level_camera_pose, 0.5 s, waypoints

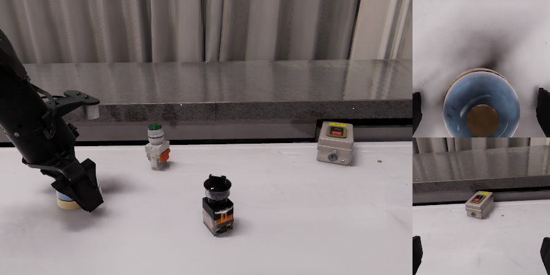R 273 78 170, -3 17 98, 100 9 1, 100. L -201 232 369, 24 95 21, 70 -2 -72, 100. Camera 250, -1 38 92, 100 2 0
R568520292497517598600509501100 L450558342524595521570498428100

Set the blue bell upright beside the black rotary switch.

L450559342523595521570499429096
